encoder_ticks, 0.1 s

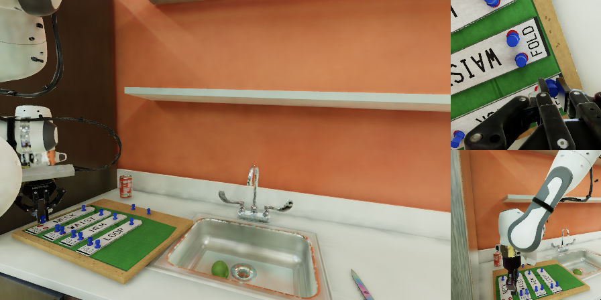R joints 24 19 18 -131 -11 147 -14, 383 361 183, -1 -2 -100, -89 45 0, 13. Camera -78 -368 532, 95 28 -16, 29 -96 5
2323,2261,2257,557,1919,3725,1893,13

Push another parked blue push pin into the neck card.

2327,2293,2250,578,1907,3755,1893,0
